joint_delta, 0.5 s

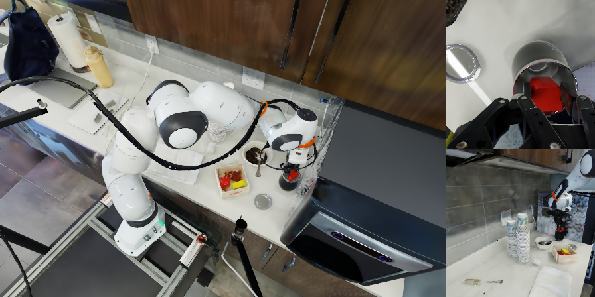R joints -26 26 -14 -107 2 134 75, 487 -420 129, -4 -9 -100, 91 -42 0, 40. Camera -139 -475 1106, 47 31 -82, 56 -83 0

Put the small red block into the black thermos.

R496522502487509544492460
